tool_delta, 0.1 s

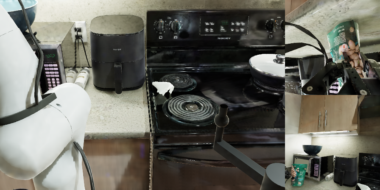R -534 618 944, 42 55 72, -84 -5 53, 26. Camera 697, 0 51 86, 100 0 0

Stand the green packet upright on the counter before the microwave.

R500500500500500500480
